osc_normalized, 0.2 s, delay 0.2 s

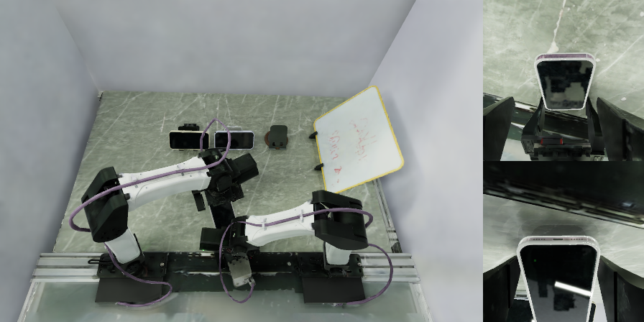R 89 12 30, 20 5 -98, -32 95 -2, 76. L 165 50 134, 32 10 -94, 32 -95 1, 87. Camera -199 26 965, 52 -5 -85, -1 -100 5

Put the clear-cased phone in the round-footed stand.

[0.022, 0.000, 0.024, 0.025, -0.009, -0.060, 0.20, 0.028, 0.092, 0.065, -0.003, -0.015, -0.015, -1.00]
